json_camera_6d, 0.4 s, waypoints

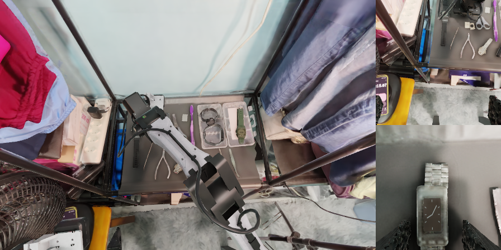R -109 -11 817, 2 -7 100, 100 0 -2, 47. L -177 209 404, -8 -32 94, 99 -10 5, 94. Camera 754, 0 -41 -91
{"right": {"position": [-0.109, -0.011, 0.817], "rotation": [-0.005, -0.998, -0.070, 1.000, -0.003, -0.022], "gripper": 0.047}, "left": {"position": [-0.177, 0.209, 0.404], "rotation": [-0.081, -0.941, -0.328, 0.993, -0.104, 0.051], "gripper": 0.094}}

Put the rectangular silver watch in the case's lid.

{"right": {"position": [-0.113, -0.016, 0.826], "rotation": [0.000, -0.997, -0.077, 1.000, 0.000, 0.003], "gripper": 0.037}, "left": {"position": [-0.177, 0.209, 0.404], "rotation": [-0.080, -0.941, -0.328, 0.993, -0.103, 0.053], "gripper": 0.094}}
